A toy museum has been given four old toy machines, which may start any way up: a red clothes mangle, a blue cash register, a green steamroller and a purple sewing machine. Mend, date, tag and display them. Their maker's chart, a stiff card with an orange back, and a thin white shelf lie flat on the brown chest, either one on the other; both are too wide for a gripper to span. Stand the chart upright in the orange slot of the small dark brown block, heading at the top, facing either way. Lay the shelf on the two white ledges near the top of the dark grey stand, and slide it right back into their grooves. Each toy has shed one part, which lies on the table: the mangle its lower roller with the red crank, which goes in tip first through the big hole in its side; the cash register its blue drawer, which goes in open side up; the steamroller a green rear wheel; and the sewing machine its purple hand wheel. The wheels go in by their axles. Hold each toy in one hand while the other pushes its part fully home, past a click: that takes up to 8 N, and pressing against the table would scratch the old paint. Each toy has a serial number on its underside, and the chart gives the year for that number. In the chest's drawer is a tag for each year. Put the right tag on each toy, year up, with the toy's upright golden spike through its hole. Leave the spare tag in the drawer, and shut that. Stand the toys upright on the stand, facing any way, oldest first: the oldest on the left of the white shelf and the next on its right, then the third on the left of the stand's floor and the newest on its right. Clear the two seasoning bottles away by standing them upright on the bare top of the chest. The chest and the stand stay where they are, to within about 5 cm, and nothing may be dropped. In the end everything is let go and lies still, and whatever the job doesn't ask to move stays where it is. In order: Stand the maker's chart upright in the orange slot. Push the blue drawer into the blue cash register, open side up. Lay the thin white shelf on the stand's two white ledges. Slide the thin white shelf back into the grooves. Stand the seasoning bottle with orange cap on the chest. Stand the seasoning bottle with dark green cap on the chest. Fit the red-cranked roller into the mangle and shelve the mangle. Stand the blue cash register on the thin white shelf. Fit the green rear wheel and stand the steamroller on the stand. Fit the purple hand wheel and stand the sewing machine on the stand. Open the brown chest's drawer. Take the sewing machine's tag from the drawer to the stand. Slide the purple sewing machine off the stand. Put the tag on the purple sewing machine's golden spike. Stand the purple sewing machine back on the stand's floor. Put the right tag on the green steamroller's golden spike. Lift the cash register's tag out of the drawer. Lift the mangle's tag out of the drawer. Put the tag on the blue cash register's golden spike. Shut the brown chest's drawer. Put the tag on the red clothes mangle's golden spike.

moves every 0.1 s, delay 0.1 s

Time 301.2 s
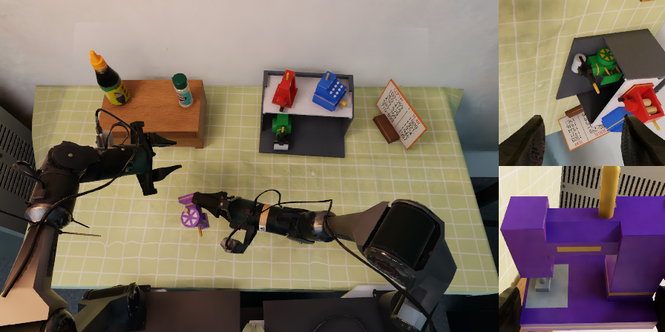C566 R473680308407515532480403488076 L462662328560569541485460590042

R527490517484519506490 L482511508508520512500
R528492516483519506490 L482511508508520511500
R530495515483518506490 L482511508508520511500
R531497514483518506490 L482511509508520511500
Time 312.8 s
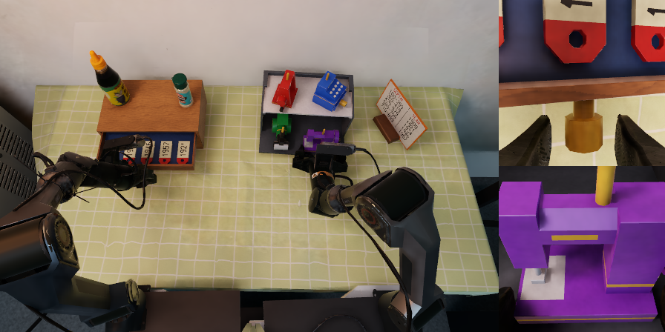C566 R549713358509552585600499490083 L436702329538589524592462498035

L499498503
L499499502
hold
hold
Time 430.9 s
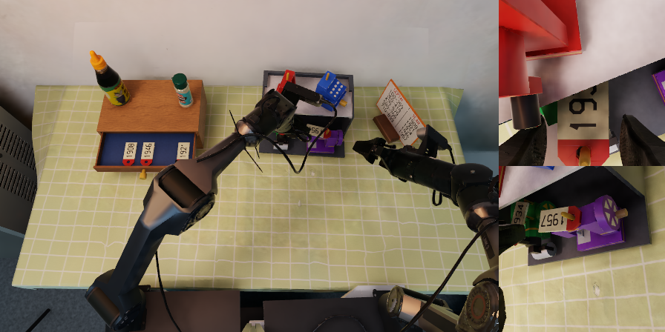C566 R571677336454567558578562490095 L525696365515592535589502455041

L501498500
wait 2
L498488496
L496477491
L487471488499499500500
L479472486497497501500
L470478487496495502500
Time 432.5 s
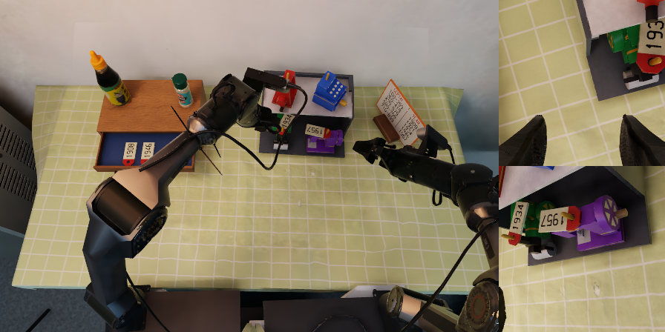C566 R571677336454567558578562490095 L501673355511593534594501467041

L457500483494491500500
L457506486495491501500
L457510489495491501500
L457514492495491500500
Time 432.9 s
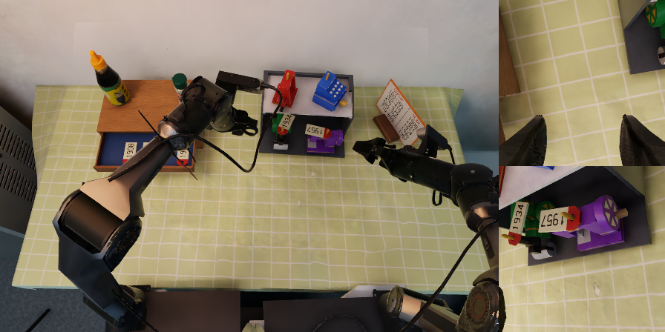C566 R571677336454567558578562490095 L488672351507595532597501476041

L458515494496491500500
L459516493496492499500
L460516492496492499500
L460517490496492499500
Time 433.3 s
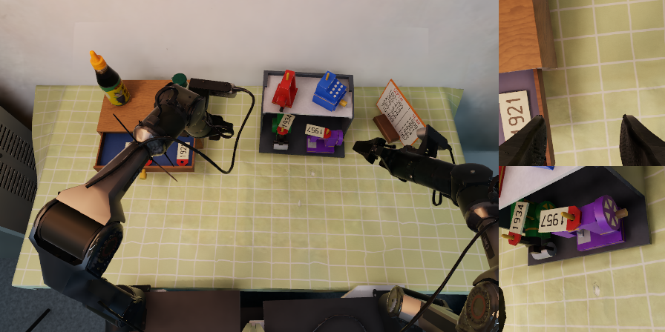C566 R571677336454567558578562490095 L474675349503596528599501486041

L463517489496493499500
L474514492497495499500
L480514493498496499500
L483514493498496499500
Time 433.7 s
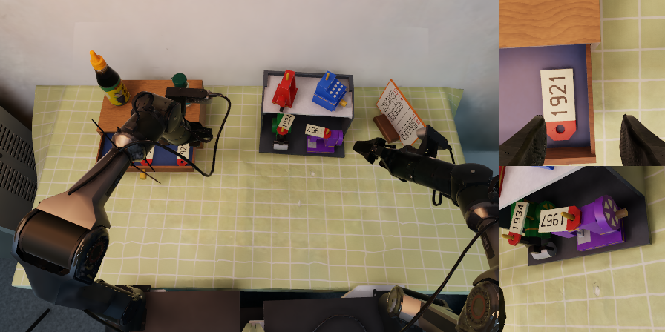C566 R571677336454567558578562490095 L463679346501597526600500494041

L483515493498496499500
L485514494498497499500
L490510496
L495510499
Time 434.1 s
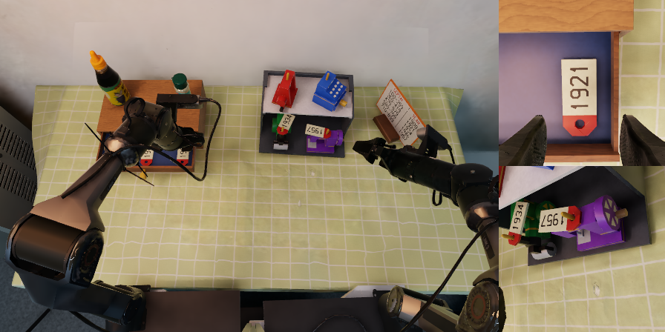C566 R571677336454567558578562490095 L458682344501597525600500497041

L497511500
L498513500
L498514500
L498516500
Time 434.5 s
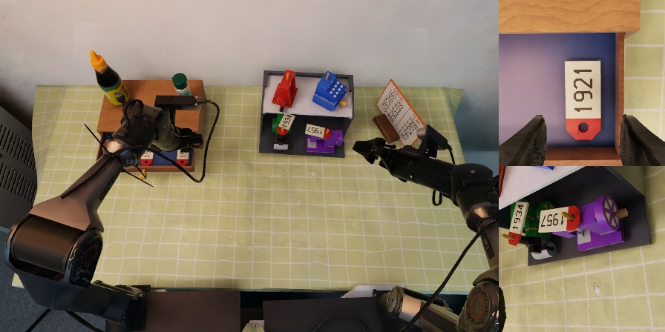C566 R571677336454567558578562490095 L457684344501596526600499497041

L497516500497499500500
L497515500497499500500
L498513499497499500500
L498511498497499500500
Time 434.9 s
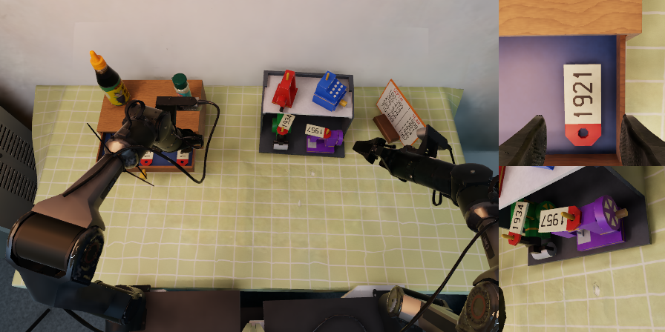C566 R571677336454567558578562490095 L457685345501596527600499497041

L497511498497499500500
L497511498497499500500
L497511498497499500500
L498508498497499500500
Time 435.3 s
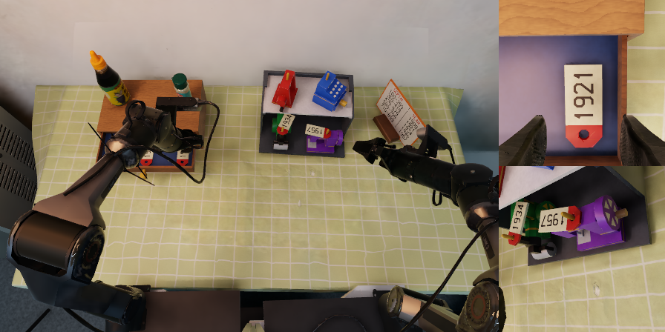C566 R571677336454567558578562490095 L457686345501597526600500498041

L499504498
L500502499
hold
hold
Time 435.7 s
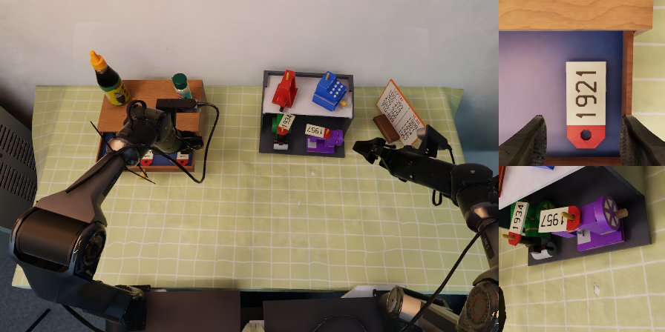C566 R571677336454567558578562490095 L457688345501597524600499498041

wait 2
L500511500
L500519502
L500519502
L501517504
L501514505
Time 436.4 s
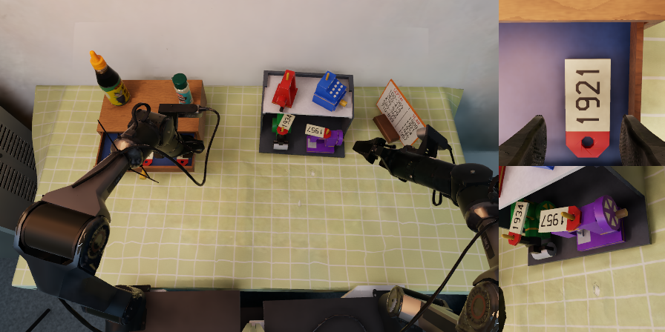C566 R571677336454567558578562490095 L457693344501597523600500498041

L501513505
L500512504
L500509504
L500508504
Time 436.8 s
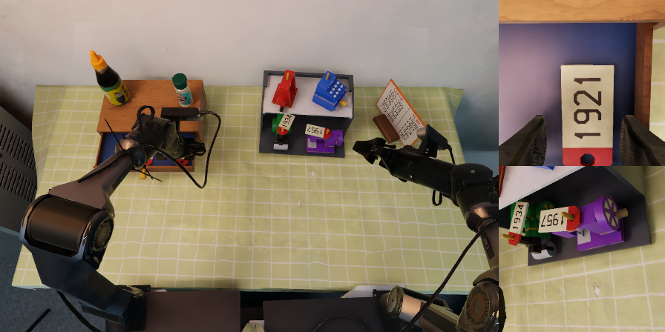C566 R571677336454567558578562490095 L457698345501597523600500498041

L501508503
L501508503
L501509502
L501509501
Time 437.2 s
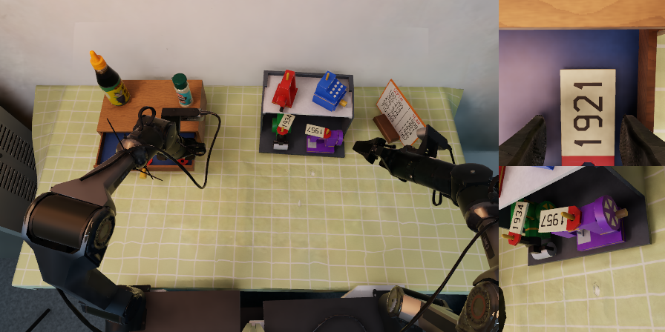C566 R571677336454567558578562490095 L457699346501597524600499498041

L501509499
L500509498499500500460
L500509498498500501460
L502509496498501501471
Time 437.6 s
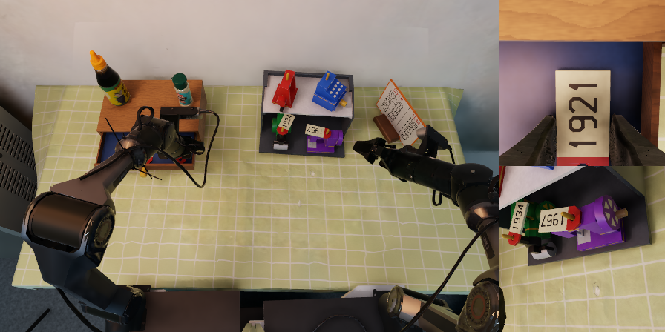C566 R571677336454567558578562490095 L456699348501597526600499499029

L502509496498501501471
L502509496498501501471
L502509496
L501509496
L501508496
L502509496
L502509496
L502508496
L502508496
L501509496
L501499496
L501489496
L507482495497499500490
L513474496
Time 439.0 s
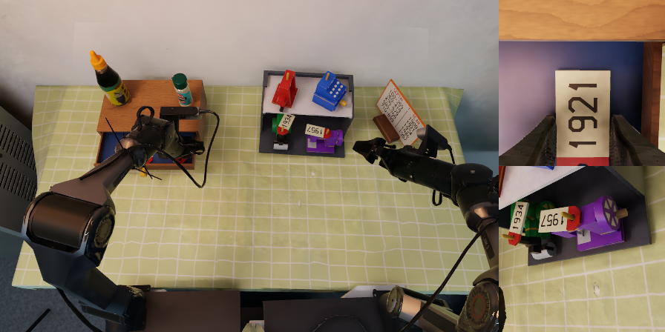C566 R571677336454567558578562490095 L456698347501597525600499499029

L525473498500496499490
L533474500502494499490
L539478498502492499490
L547481497503492498490
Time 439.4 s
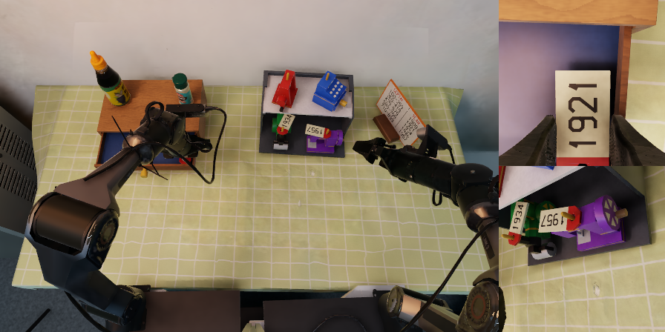C566 R571677336454567558578562490095 L461694345498598521600501504029

L552487497503490498490
L544493497502488499490
L535503505502487500490
L529512511502486500490
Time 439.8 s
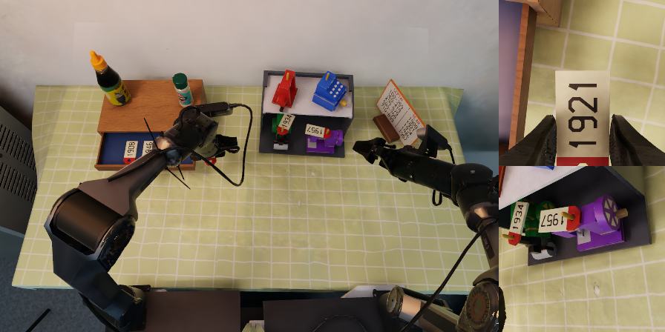C566 R571677336454567558578562490095 L477693343498598521599499515029

L520520517502486500490
L514523519502487500490
L509514516503492500490
L509510516504494499490
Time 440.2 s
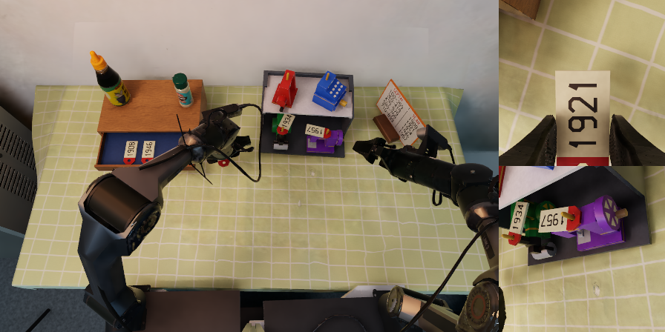C566 R571677336454567558578562490095 L483702346493598519595501530029

L508508515504496499490
L509508515504496499490
L508506513504497499490
L507501511504498499490
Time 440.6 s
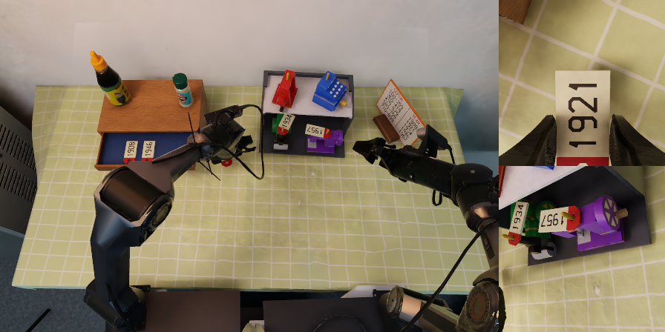C566 R571677336454567558578562490095 L484708349491598519593501536029

L506499509504499499490
L506498508504500499490
L506499507504501499490
L506500507504501499490
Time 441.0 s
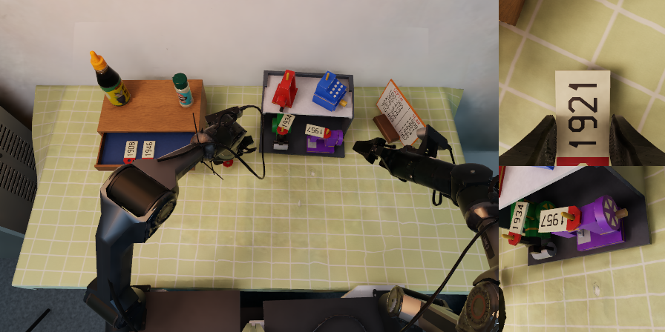C566 R571677336454567558578562490095 L484711350491598519592501538029

L505501506503501499490
L504501504
L503499503
L503497503
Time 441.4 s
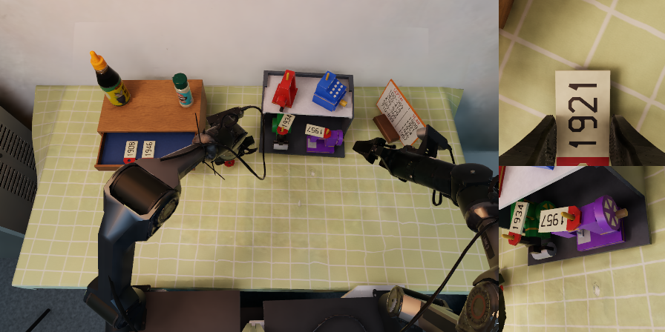C566 R571677336454567558578562490095 L485713351492598520592500538029

L503496503
L502495503
L502495503
L503495503
L502495502
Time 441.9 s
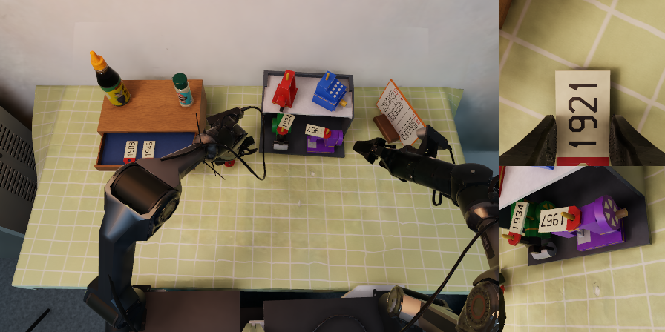C566 R571677336454567558578562490095 L485713351492598521592500538029

L502495502
L502496502
L501496501
L501496501
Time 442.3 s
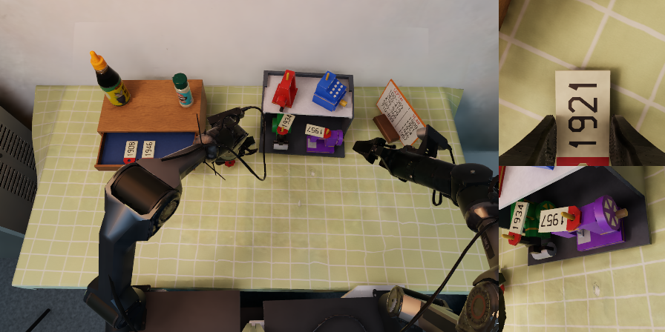C566 R571677336454567558578562490095 L485713351491597521593500538029

L501497501
L501498501
hold
hold
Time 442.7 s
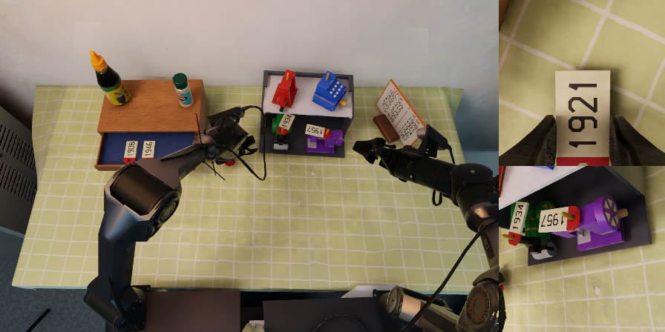C566 R571677336454567558578562490095 L486712351492597522593499538029

L501502500501500500490
L501505499502500501490
L501508499503500501490
L500510497
L499511497
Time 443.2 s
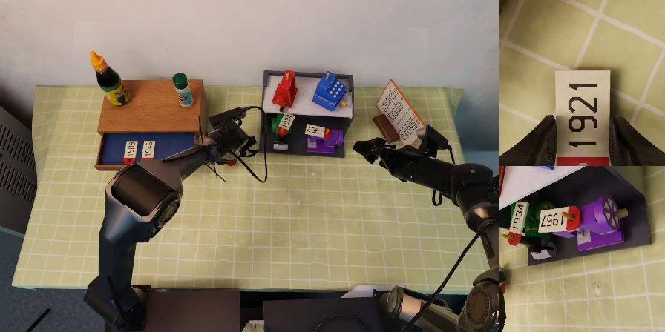C566 R571677336454567558578562490095 L486713351492597525593498537029

L498511497
L498510497
L497509497
L497509497
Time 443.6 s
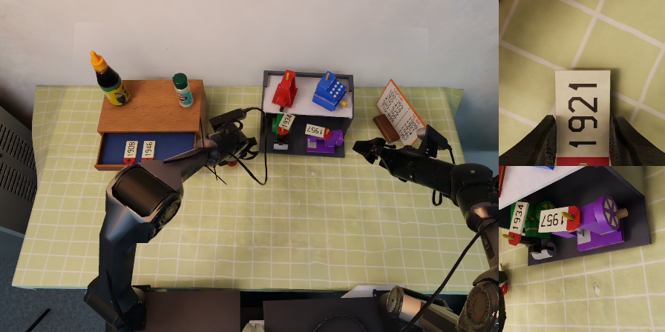C566 R571677336454567558578562490095 L487714352492596527593497537029

L497509496
L497508496498500502522
L497509496498500502522
L497507497499500502518
L498505497
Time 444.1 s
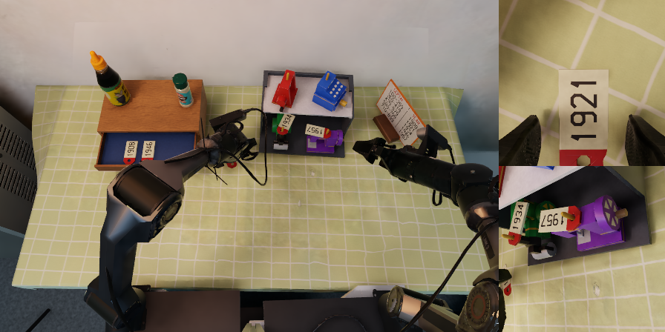C566 R571677336454567558578562490095 L487715351492596526593498537049

L499503499
hold
hold
hold
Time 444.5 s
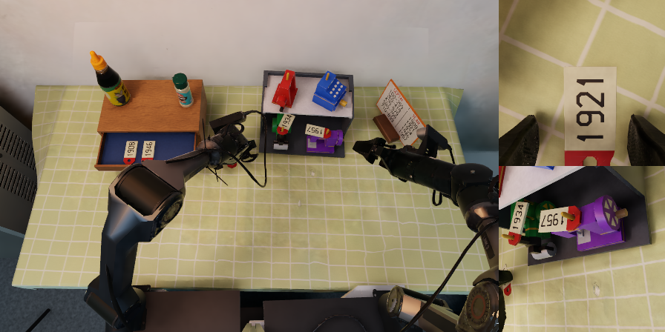C566 R571677336454567558578562490095 L486716351491596526593499537050

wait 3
R489507499494498499460 L501487497
R479514498487497498460 L502476493
R470520498483496495461 L500464491
R469524499481497492480 L498456491
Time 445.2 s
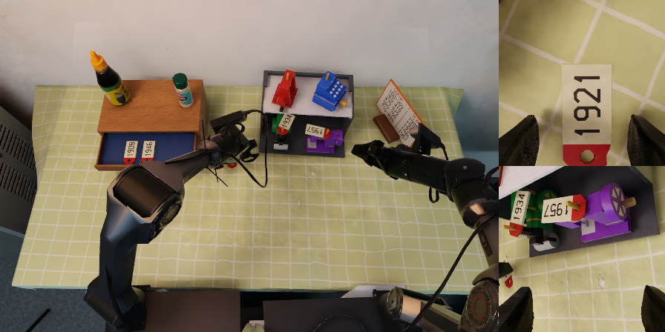C566 R566678336452571552578561488056 L487713350491596526593499537050

R468523502483499489492 L493455492500501499492
R467521505486500488500 L490455494501502498492
R465517508491501488500 L486455496502503497495
R464514510494502488500 L481457495502504498500
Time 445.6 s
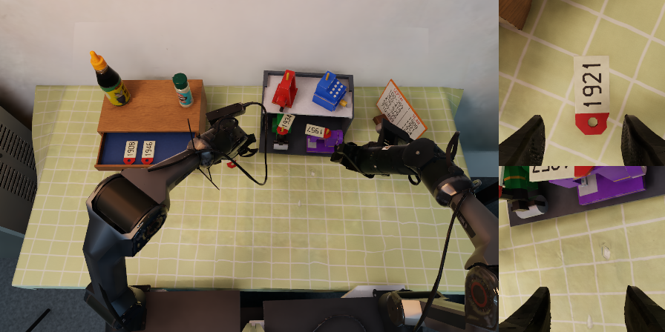C566 R554685335459584535585549481042 L486700348492596528594497535043

R463509512499502489500 L476460493502504498500
R463506513501502490500 L475462492502504499500
R462504512504501492500 L474463491502504499500
R461503511506501493500 L475464490502504499500
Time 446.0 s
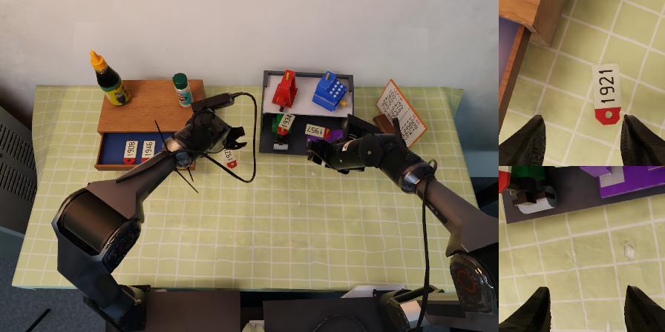C566 R542688338470590532590537479042 L479687347495595532595495530042

R461507510508499492500 L471467489502504499500
R461511510510497490500 L468470489502505500500
R464515510512493487500 L463480493500506501500
R467518510513491486500 L460488497498506502500
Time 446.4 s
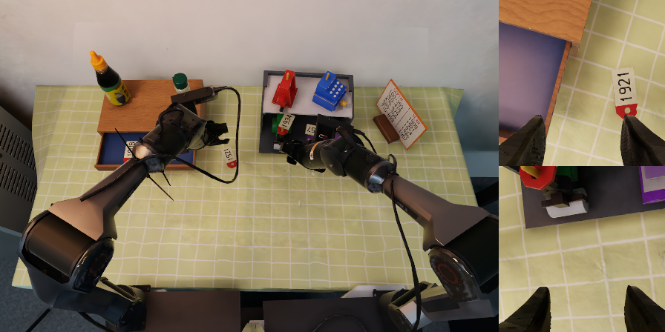C566 R530690340480590538595528484042 L470677345498594535597493524042

R466518509514488487500 L458496499496506502500
R464517507515486488500 L458501500495506502500
R460514503515485491500 L459504500495506502500
R457513501515484492500 L460504499495506502500
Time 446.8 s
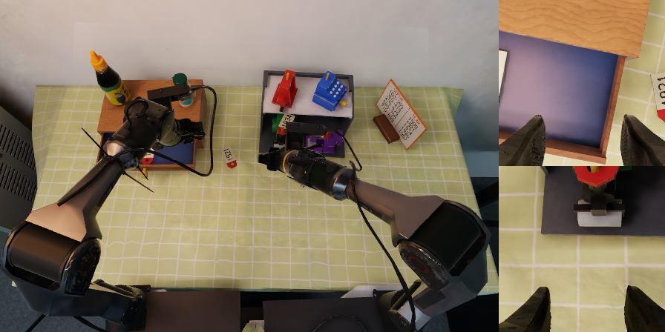C566 R520696342489587549599513500042 L456677346497595532598497518042

R456511497513484495500 L460504498495507501500
R456511495512484496500 L460505498496507501500
R456511491510484497500 L460506496496507500500
R456511489509484498500 L460506495496507500500
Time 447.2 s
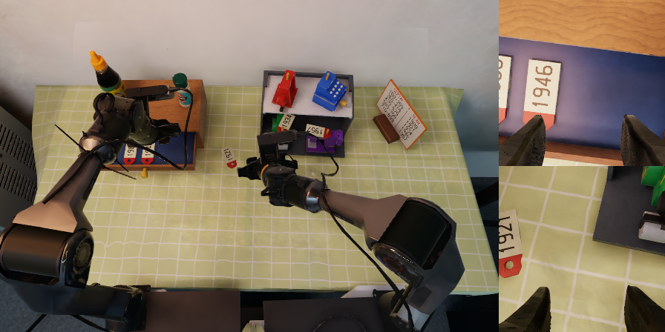C566 R507699342486580559598504519042 L443679346497596527599500511042

R458513489508485499500 L461506495497507499500
R461514490507486500500 L464506495498506499500
R472511493505490500500 L475506495498504499500
R482511500502495500500 L480507497499504499500
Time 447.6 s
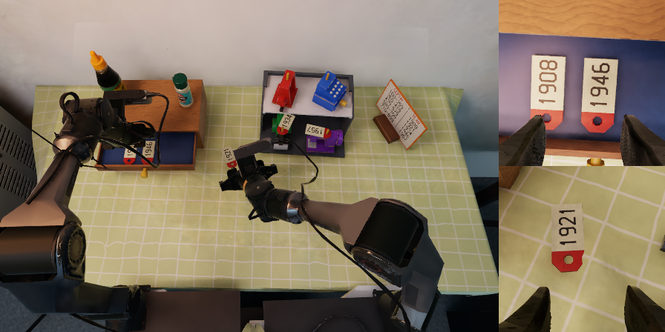C566 R494703339477575562594500535042 L430681345498597525600501504042

R489511504 L482508498500503499500
R491511506 L483508499500503498500
R493511505 L485507499
R495508503 L490504500
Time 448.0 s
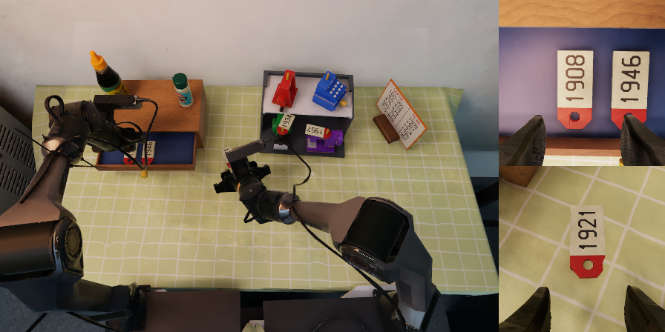C566 R491706340475574562593500537042 L424683344499597523600501500042

R497505502 L495505502
R497503501 L498507503
R497503501 L499509503
R498503500 L499509503
